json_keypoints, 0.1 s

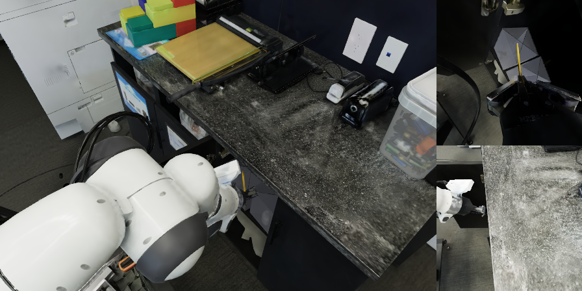R 681 170 -155, 57 22 -79, 78 -43 45, 6. Camera 275 -223 763, 39 52 -76, 80 -60 0
{"arm": {"points": [612.0, 143.3, -60.4, 670.6, 175.8, -160.7, 691.1, 164.5, -149.0]}}

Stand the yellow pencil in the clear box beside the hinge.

{"arm": {"points": [630.6, 141.9, -73.6, 693.3, 170.4, -172.4, 709.4, 165.1, -161.6]}}
